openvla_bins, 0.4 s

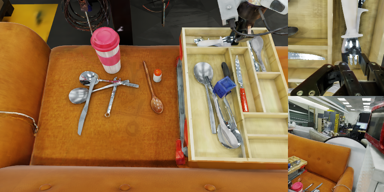R 308 -196 628, 8 39 92, 0 -92 39, 27. Camera 634, 0 -46 -89

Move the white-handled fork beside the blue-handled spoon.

128 128 128 128 128 128 122
